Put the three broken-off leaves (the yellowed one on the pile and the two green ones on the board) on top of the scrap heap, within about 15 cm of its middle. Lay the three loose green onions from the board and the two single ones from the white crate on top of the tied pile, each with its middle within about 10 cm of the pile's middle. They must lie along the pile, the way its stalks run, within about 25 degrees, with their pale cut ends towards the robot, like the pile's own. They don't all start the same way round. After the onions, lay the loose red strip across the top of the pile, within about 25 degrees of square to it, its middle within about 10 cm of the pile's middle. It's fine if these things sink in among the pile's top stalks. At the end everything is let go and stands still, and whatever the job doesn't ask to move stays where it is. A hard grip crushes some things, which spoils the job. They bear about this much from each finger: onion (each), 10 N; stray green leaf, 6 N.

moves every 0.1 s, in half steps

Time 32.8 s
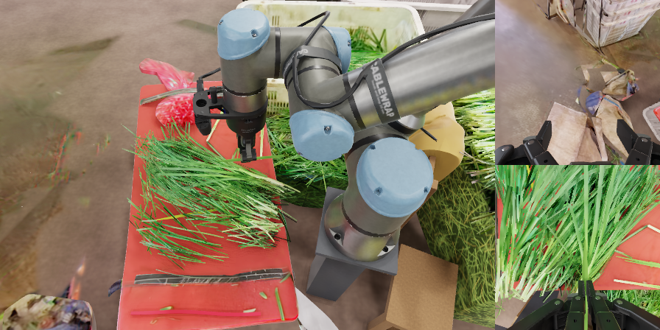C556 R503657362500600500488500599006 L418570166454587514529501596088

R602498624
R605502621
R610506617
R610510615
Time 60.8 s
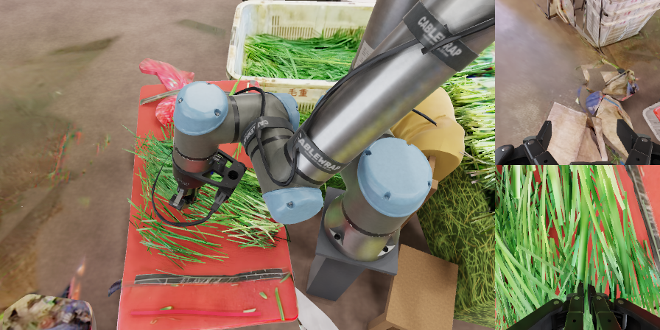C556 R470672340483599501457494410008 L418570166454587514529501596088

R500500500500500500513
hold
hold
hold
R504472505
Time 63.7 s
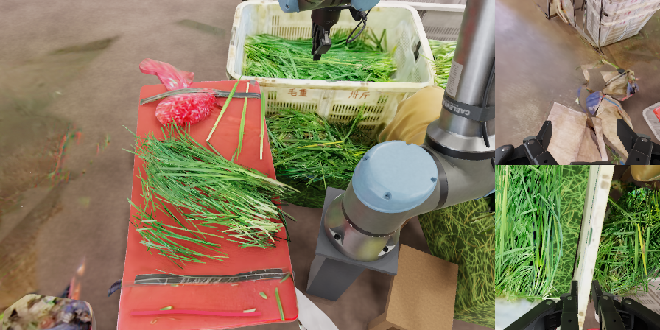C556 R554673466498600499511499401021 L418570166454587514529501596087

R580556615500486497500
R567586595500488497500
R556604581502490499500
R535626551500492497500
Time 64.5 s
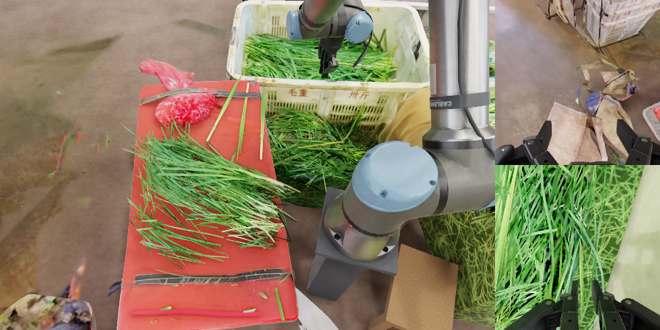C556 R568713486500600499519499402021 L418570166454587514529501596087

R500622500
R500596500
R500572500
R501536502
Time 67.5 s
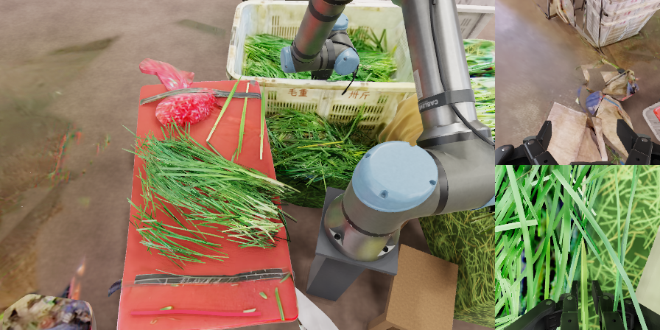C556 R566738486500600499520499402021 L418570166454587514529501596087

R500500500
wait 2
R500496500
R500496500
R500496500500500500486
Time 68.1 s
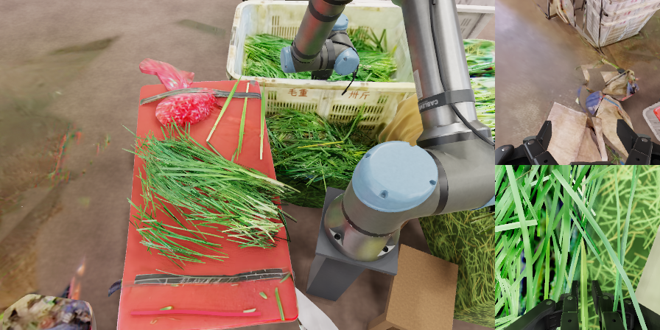C556 R566738486500600499520499402021 L418570166454587514529501596087

R501498502500500500486
R501500502500500500487
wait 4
R500484500
R500466500
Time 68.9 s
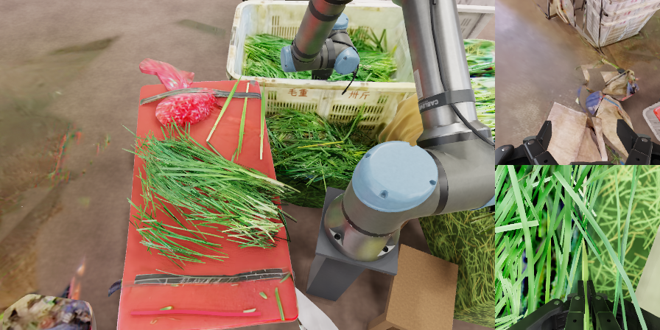C556 R566736486500600499520499402007 L418570166454587514529501596087

R500434500
R498414504
R498406514
R497408525
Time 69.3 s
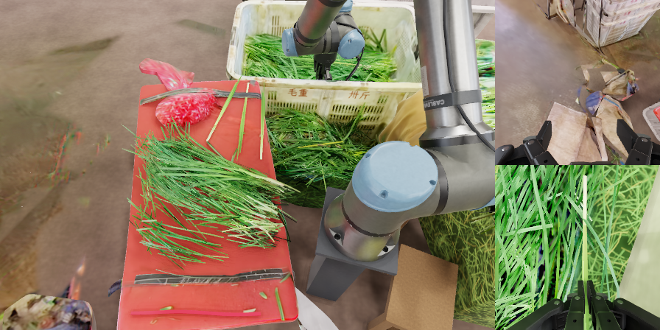C556 R566722487500600499520499402007 L418570166454587514529501596087

R497428528
R497442528
R497470515
R499484508
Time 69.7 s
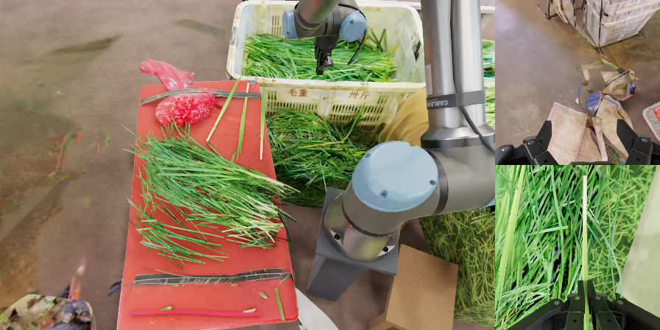C556 R566713491500600499520499402007 L418570166454587514529501596087

hold
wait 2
R500468500
R500440500
R500390500
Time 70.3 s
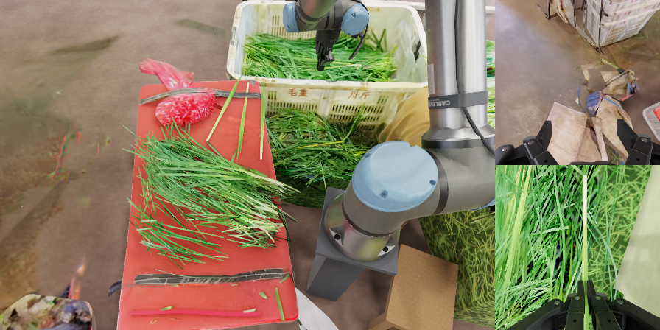C556 R566708491500600499520499402007 L418570166454587514529501596087

R499364498
R491344489
R481348479500502500500
R455370449500506500500
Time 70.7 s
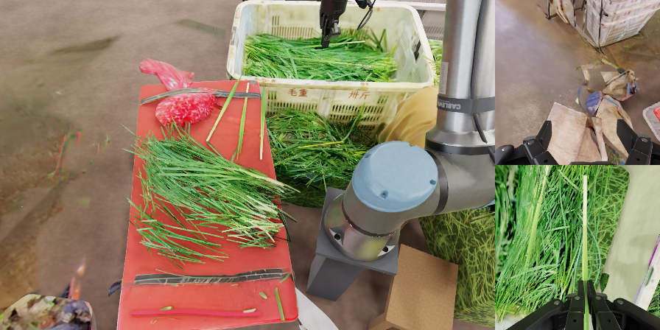C556 R563679489500600499519499402007 L418570166454587514529501596087

R434390425500510500500
R413422398500512500500
R404438390500514500500
R399454381500514500500
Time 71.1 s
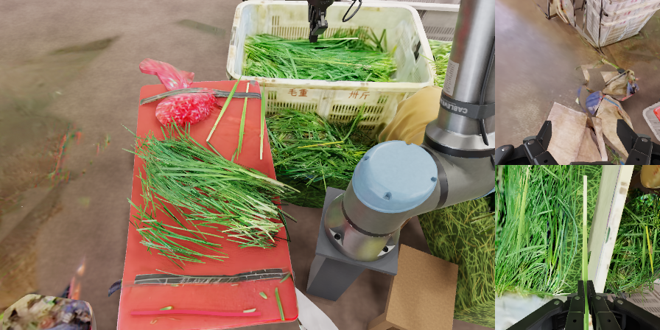C556 R548665471500600499511499401007 L418570166454587514529501596087

R400454382500516500500
R402460378500516500500
R405462376500516503500
R408470369500516503500
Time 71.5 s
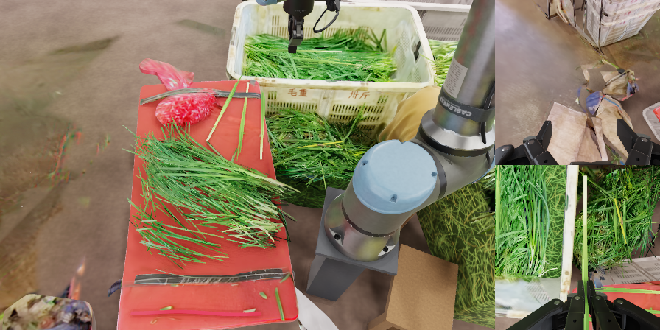C556 R532658451500600499502499400007 L418570166454587514529501596087

R409474368498516504500
R412482365498518504500
R417486362499518506500
R420490359499520506500
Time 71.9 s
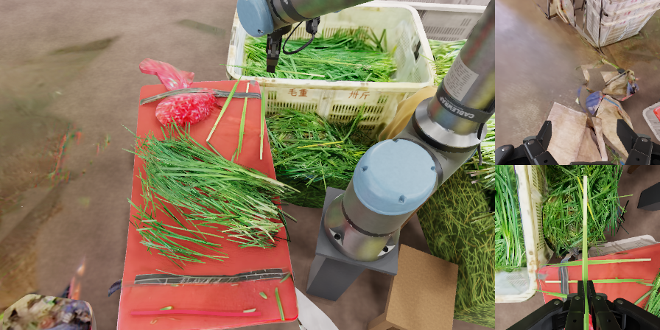C556 R516654427497600498491498400007 L418570166454587514529501596087

R420494359498518507500
R422496358498520507500
R423496357499518508500
R423496357501520507500
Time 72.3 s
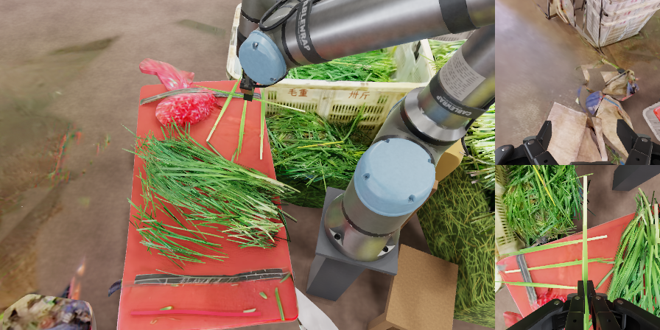C556 R500653397491600498478496403007 L418570166454587514529501596087

R422496358501520507500
R422496358499520506500
R423496357499518508500
R427500361501518507500
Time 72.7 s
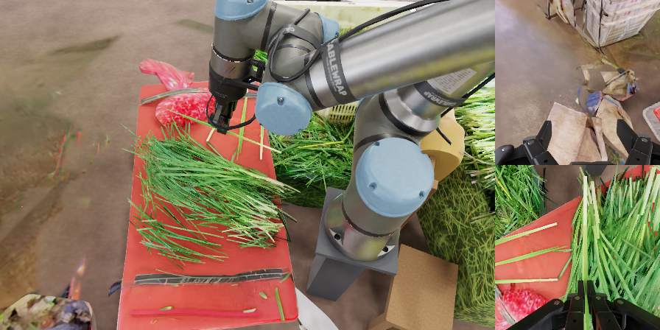C556 R486652371487599499466495406007 L418570166454587514529501596087

R427502364501518507500
R436522380501514504500
R443542392500510503500
R462558423500506500500
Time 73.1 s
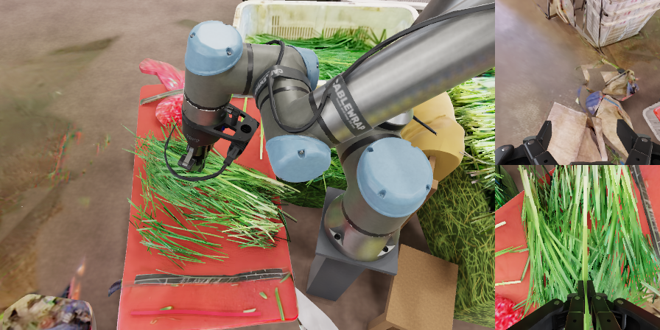C556 R474656350484599501458494409007 L418570166454587514529501596087

R475556446
R492534476
R497516490
hold
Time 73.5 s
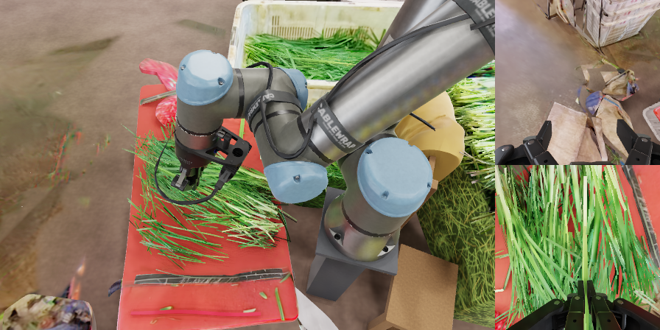C556 R472662345484599501458494410007 L418570166454587514529501596087

hold
R500524500
R500546500
R503558500
R501552502
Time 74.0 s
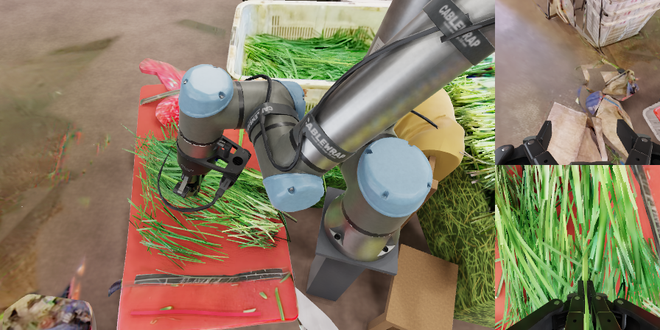C556 R472669345484599501458493410007 L418570166454587514529501596087

R501532502500500500512
R501514502500500500512
R501500502500500500511
hold
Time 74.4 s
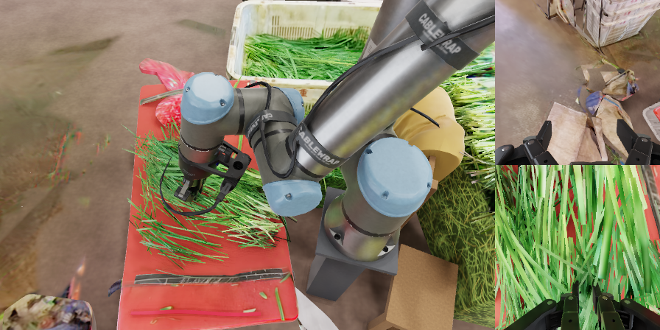C556 R472672345484599501458494410019 L418570166454587514529501596087

hold
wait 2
R504472505
R506446508500502500500
R520422535500514500500
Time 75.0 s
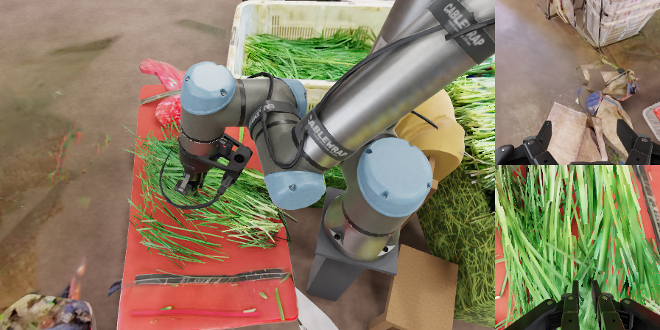C556 R473666346484599501457494410019 L418570166454587514529501596087

R534424563500526497500
R552456596499544496500
R561490610498552494500
R573520626497562492500
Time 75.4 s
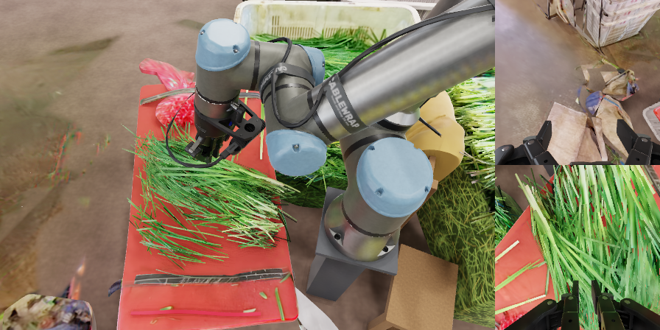C556 R483659363487599504434495425019 L418570166454587514529501596087

R577522630495564491500
R578524635495568491500
R578522635494566492500
R578524635494566492500
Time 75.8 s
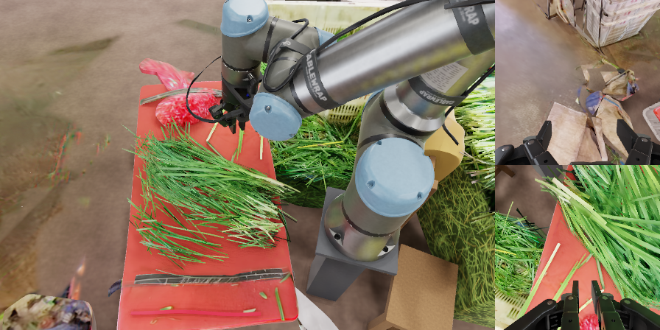C556 R497663388495600504409497459019 L418570166454587514529501596087

R576524633492566493500
R569530624493562495500
R564536615492556496500
R547562583495540497500
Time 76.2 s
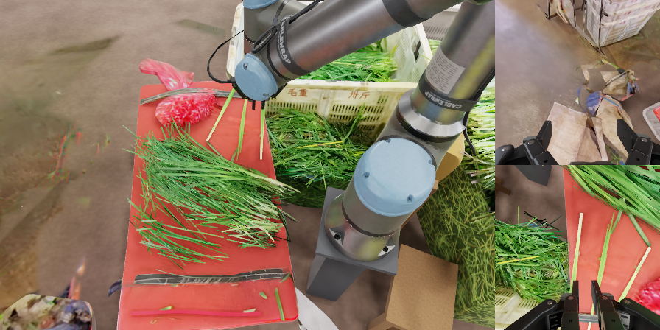C556 R509669410499600501400499496019 L418570166454587514529501596087

R533582558496528498500
R516582523499514498500
R509566511499508498500
R502536499
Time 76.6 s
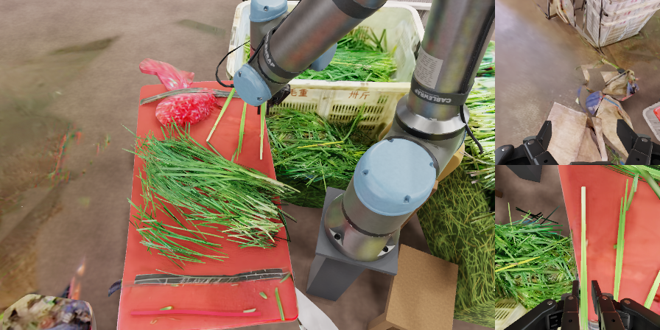C556 R512682415500600500400500505019 L418570166454587514529501596087

R500516500
hold
hold
R500518497
R501534494
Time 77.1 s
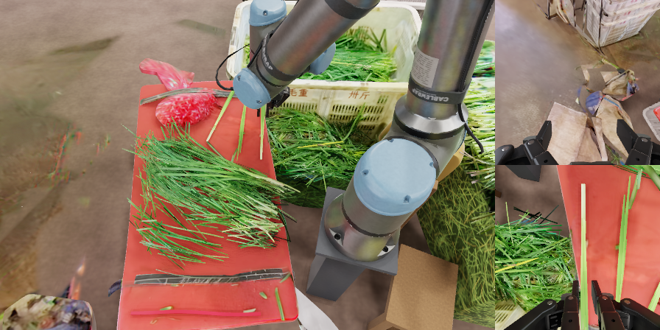C556 R512684415500600500400500506019 L418570166454587514529501596087

R501532494
R500514497
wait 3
R500502500
R500504500
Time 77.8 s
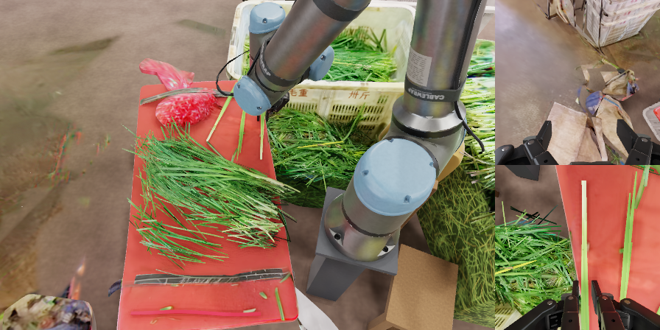C556 R512687415500600500400500506019 L418570166454587514529501596087

R500504500
R500504500
hold
hold
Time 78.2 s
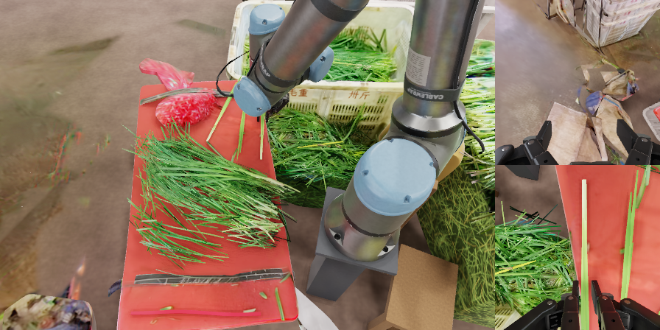C556 R512688415500600500400500506019 L418570166454587514529501596087

R500502500
R500504500
hold
hold
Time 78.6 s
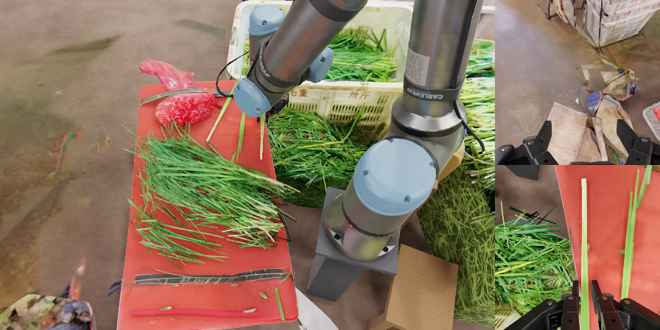C556 R512688415500600500400500506019 L418570166454587514529501596087

R502502499
R502504499
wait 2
R500502500
hold
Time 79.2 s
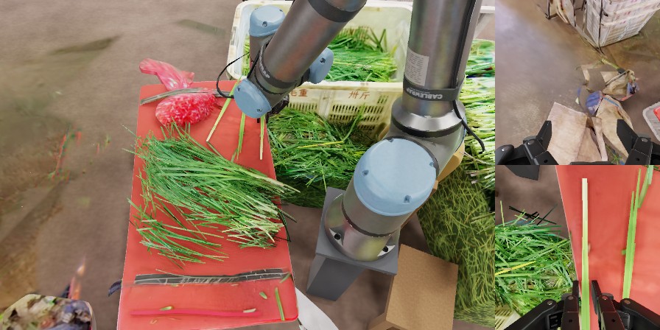C556 R512689415500600500400500506019 L418570166454587514529501596087

R500504500
hold
R500504500
R500500500
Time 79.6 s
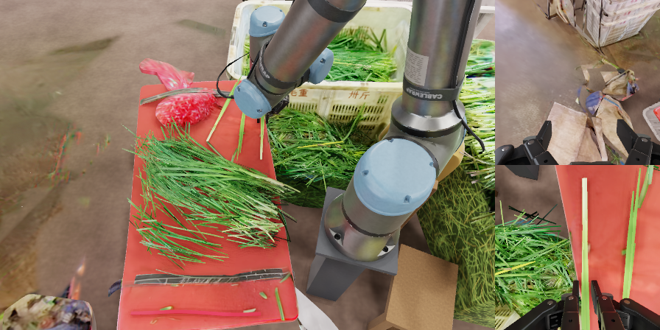C556 R512689415500600500400500506019 L418570166454587514529501596087

R500500500
R502498499
hold
hold
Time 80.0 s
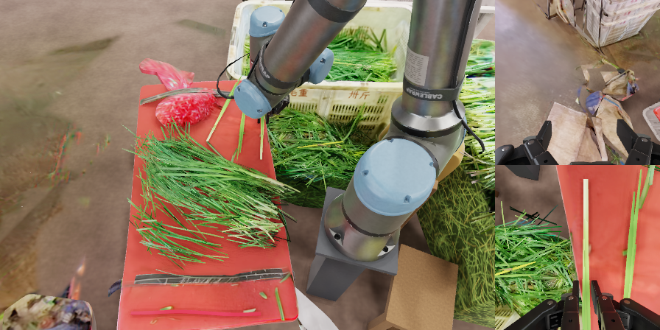C556 R513689415501600500400501506019 L418570166454587514529501596087

hold
hold
R498498501500500500488
R500496500500500500488
R500498500500500500489
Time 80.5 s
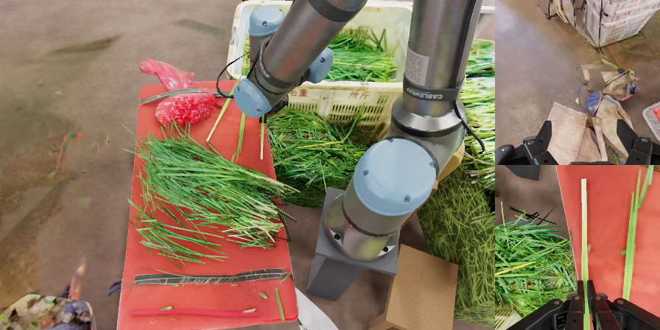C556 R512689415501600500400501506008 L418570166454587514529501596087

hold
hold
hold
R502476499
R502450499
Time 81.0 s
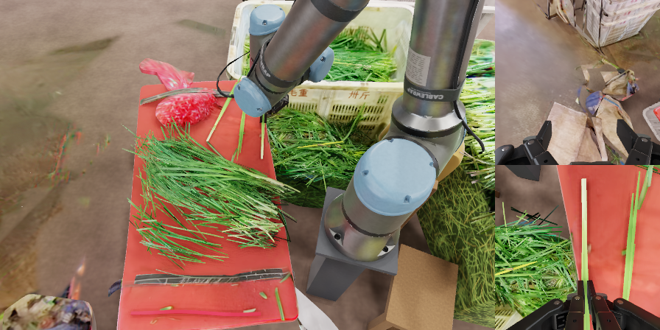C556 R513687414501600499400501506007 L418570166454587514529501596087

R489410496
R479392493
R467400490
R466422489
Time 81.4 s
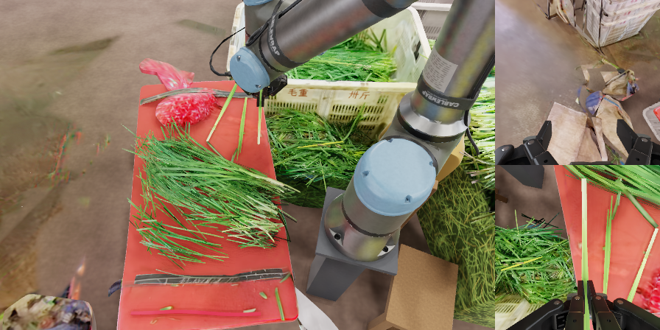C556 R509670413501600499400501506007 L418570166454587514529501596087

R475462491
R489482496
hold
hold
R493478485501492502500
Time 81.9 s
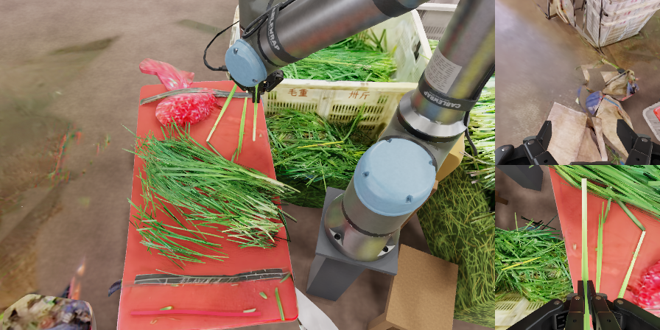C556 R507666412501600500400501505007 L418570166454587514529501596087

R487458470501484502500
R468434433501462502500
R455428411504448502500
R438444381507428505500
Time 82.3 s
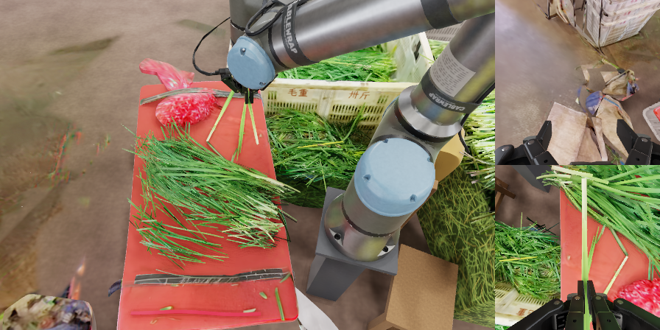C556 R501655399499600501402499480007 L418570166454587514529501596087

R432468371509420508500
R424490361509412511500
R424492361510414513500
R425498366507416512500
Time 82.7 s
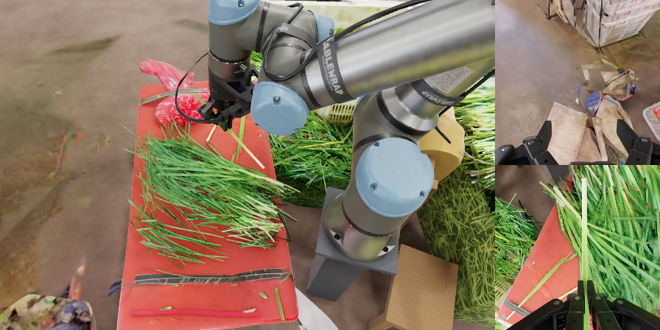C556 R487652374491599504426496433007 L418570166454587514529501596087

R428498369505420513500
R438522386503438510500
R448544398501456507500
R467558429500480503500
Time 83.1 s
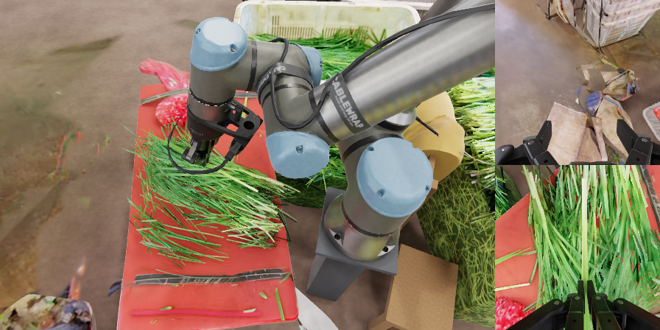C556 R476657354484599502456494411007 L418570166454587514529501596087

R478554449498490501500
R492532476
R495514491
hold
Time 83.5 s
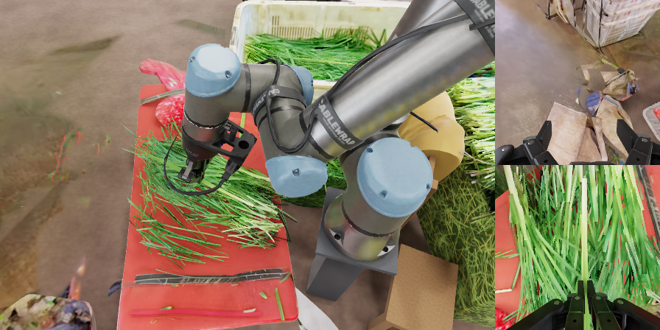C556 R474663349483599501458493410007 L418570166454587514529501596087

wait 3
R500522500
R500546500
R503558500
R500552500
